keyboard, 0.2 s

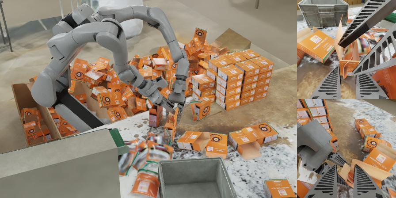R 131 1125 1550, 67 73 12, 18 0 -98, 51. L 133 1212 1546, -20 67 -71, -98 -7 21, 48. Camera 1270, 0 56 83, 100 0 0

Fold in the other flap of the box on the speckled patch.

R> f2 s9 x1 L> x1
